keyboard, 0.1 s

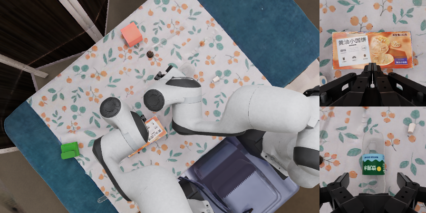R 61 1126 133, 23 94 26, 77 -1 -64, 85. L -97 1134 -53, 15 96 -24, -85 0 -53, 1. Camera 1247, 0 100 3, 100 0 0

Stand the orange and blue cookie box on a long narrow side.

R> d2 f11 w3 L> f7 w1 x1
